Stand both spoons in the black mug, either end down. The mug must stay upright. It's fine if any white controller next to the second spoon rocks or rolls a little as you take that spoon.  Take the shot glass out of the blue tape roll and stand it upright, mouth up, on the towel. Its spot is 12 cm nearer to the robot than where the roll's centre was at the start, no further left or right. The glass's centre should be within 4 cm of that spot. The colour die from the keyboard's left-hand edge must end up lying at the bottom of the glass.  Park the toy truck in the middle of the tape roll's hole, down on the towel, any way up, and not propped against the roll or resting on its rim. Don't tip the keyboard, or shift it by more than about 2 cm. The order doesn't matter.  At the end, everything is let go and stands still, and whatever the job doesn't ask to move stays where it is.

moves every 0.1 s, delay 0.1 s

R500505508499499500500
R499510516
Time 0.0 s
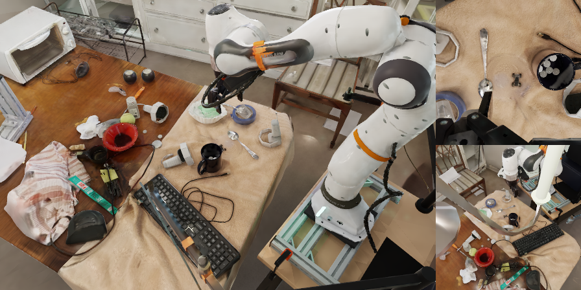C551 R511704454511599492420504440088e603611398

R499518529497498500492
R498523540497497500492
R498522540497496499493
R497523543497496499493
R496523545497495499493
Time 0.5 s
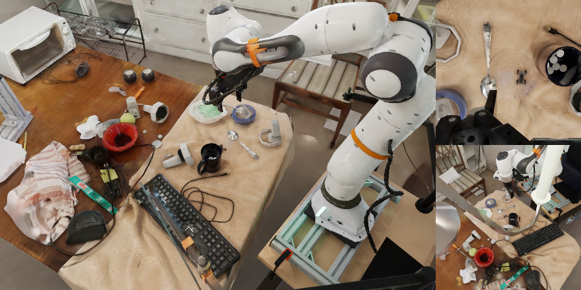C551 R512712463512599488421502439079e598612404

R496524548497495499494
R497517538498495499500
R497518539498495499492
R497519541498495499492
R497522545498495499495
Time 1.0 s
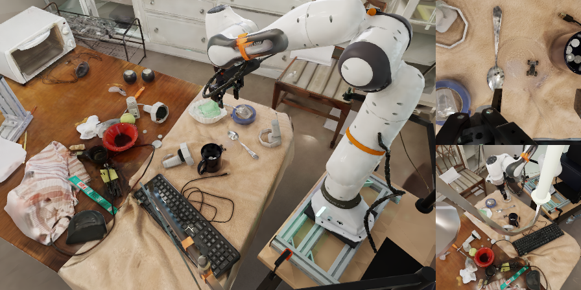C551 R511719475513598483423499436065e590614414

R498517537499496499500
R497519539498496499494
R497520541498495499493
R497522546498494499494
R498517538498495499500
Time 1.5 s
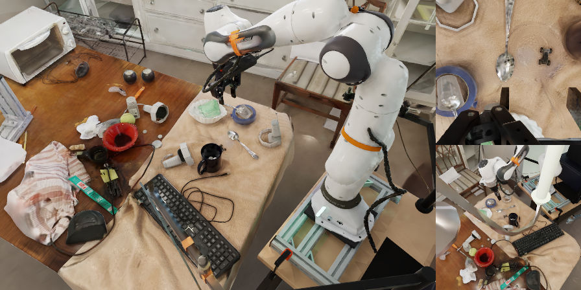C551 R510727487514597480426497433058e583618423

R499519539498496499493
R498520541497495498493
R499522545497495498495
R500517536497495498500
R501518537497495498493
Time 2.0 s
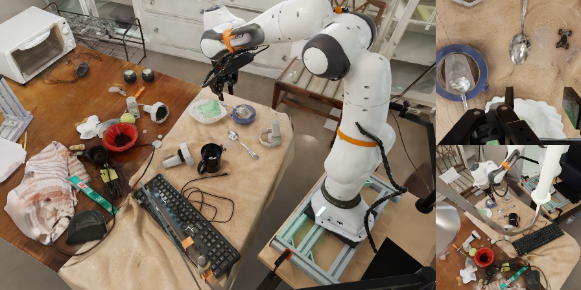C551 R509735500514597478428495431051e576625433

R501518538496495497493
R501520543496495497495
R501515534497496497500
R501517537496496497493
R501518538496495497493
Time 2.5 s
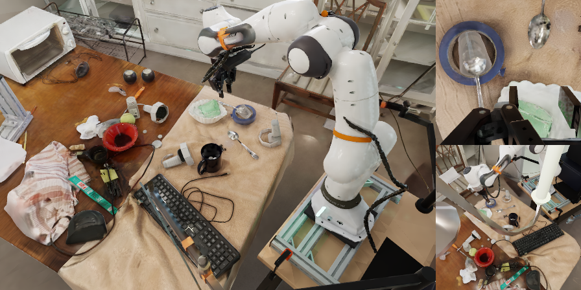C551 R509742512515596475430493429042e571634443

R501518540496495497495
R502515534497495498500
R502515531497496498495
R502512528497496498495
R502509525498496498495
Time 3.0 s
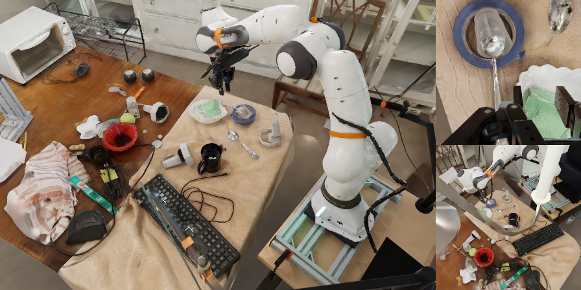C551 R508750523517594472432490427032e567644452

R502507523498496498500
R503506520498496498500
R503503515499497498500
R504502514499497498500
R504502512499497497500
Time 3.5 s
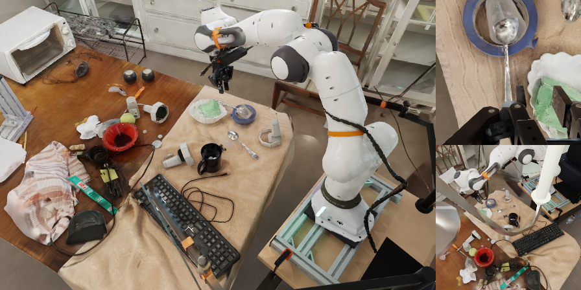C551 R508752528517594471433489426032e565651456

R505502512499497497500
R505502513499497498500
R505502512499497498500
R506501510499497498500
R506499507499498498500
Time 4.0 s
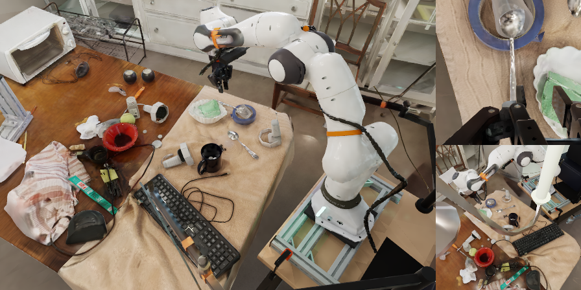C551 R507754530518594470434489426032e564655458

R506498505499498498500
R506497504
R506497503
R505497503
R504499502
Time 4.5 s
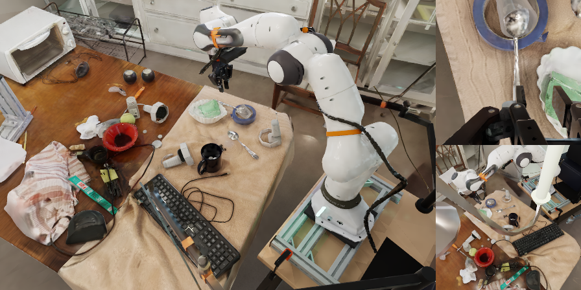C551 R509753531519593470435489425032e563656459

R502500501
hold
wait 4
R503507497500500501500
R506515494500500502500
R512528490500500504492
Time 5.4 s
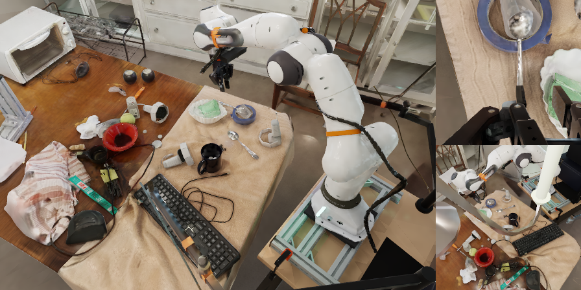C551 R509754531520593469435489425032e564657459

R516538487500500506492
R514532486499501506495
R514527483499501506500
R510520482499501507500
R506515482499502507500
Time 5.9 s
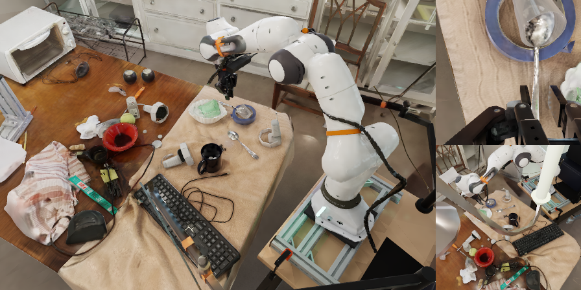C551 R515768530519593469437487424025e565656460

R503513483499502507500
R500511485499502506500
R498509487500502506500
R497508488500502505500
R496507490500502505500
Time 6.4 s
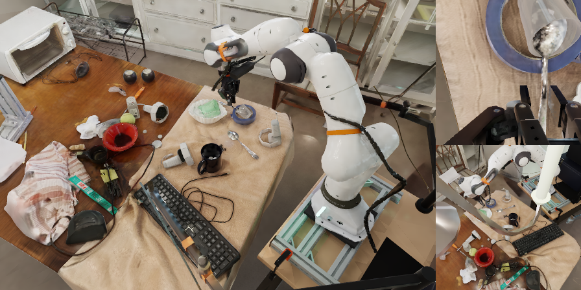C551 R517774528517593469437486423025e566656460

R496507491500503505500
R495507492500503505500
R495509492500503504500
R495508493500503504500
R495506493500503504500
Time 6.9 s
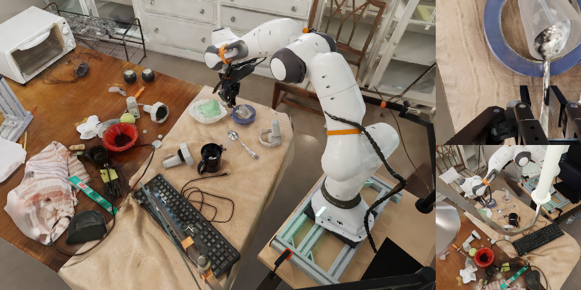C551 R517775527517594469437485423025e566656460

R494505494500503504500
R494503494500503504500
R494503494500503504500
R494503494500503504475
R496502495500502504475
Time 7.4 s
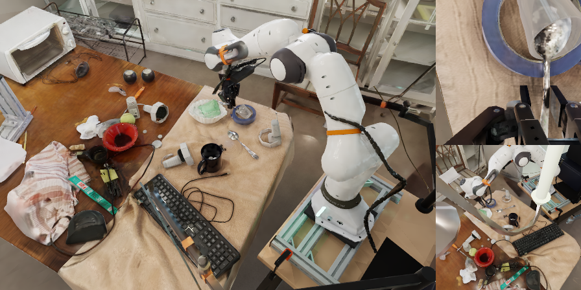C551 R516777527514594469437484424017e566656461

R498500496500501503479
R500497497500501501489
R501496498500500501493
R501496498500500500493
R500497499500500500493
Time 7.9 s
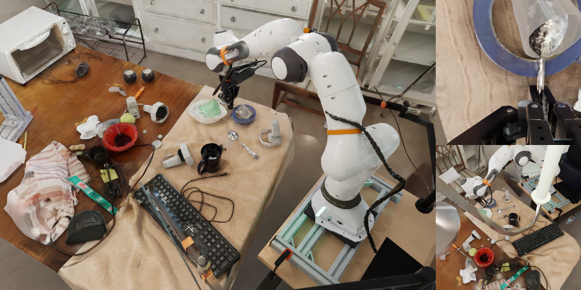C551 R516777526512594468436483425007e567655461

R500497499
hold
hold
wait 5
R496491503504500505493
R492482506507500510493
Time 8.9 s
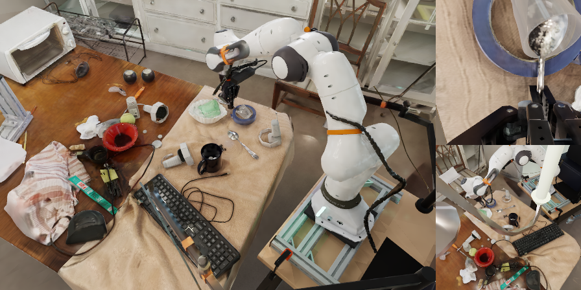C551 R516776526511594469436483425007e568652459

R488471508512499515493
R488462509515499519493
R489457507516499521493
R491456504516500521493
R493458497514497520493
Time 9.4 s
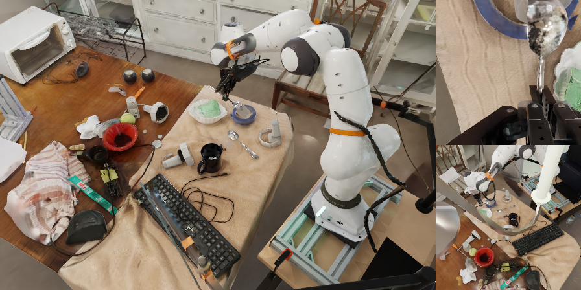C551 R508763532486598488441482422007e575641453

R494460492513494519493
R495463482509487518493
R496464476506482516493
R497465471504478515493
R496464470503477514493
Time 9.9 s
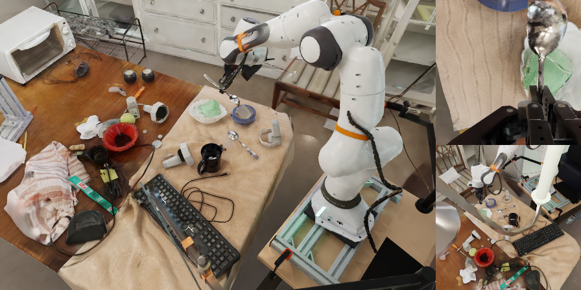C551 R505751526467594492457478413007e583630446

R496464469503476514493
R495464467502475514493
R495465465501474514493
R495466464501474514493
R495470463501475514493
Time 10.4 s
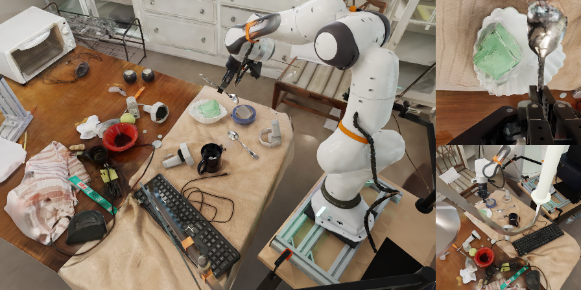C551 R502739512454587481492475403007e589623438

R494472462501475514493
R493476459501477513493
R492479456501478513493
R493482462501482511493
R494486460501483511493
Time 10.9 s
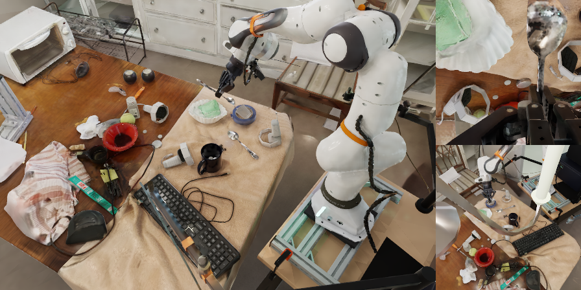C551 R499733496448580469522477405007e592620432

R494488459501483511493
R494489459501484510493
R493489458501483511493
R492488457501482511493
R492488459501483511493
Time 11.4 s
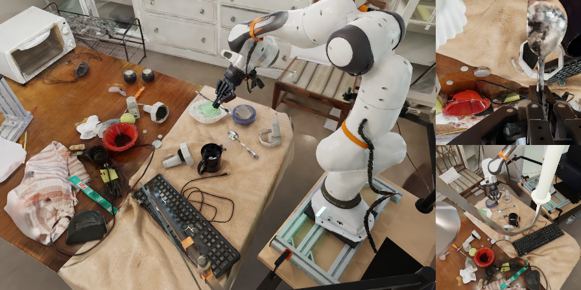C551 R497732480447574459541480411007e592618427

R492488458501483511493
R491488457501483512493
R491488459501483512493
R490488458501483512493
R489487457501483512493
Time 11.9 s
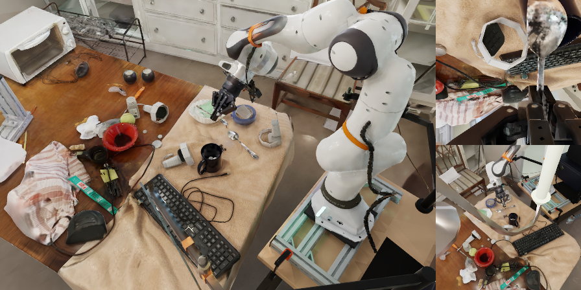C551 R495732462449568447562487423007e591616423

R488487458501483512493
R490487472501488509493
R491487477501489508493
R491487480501490508493
R491487481500491508493
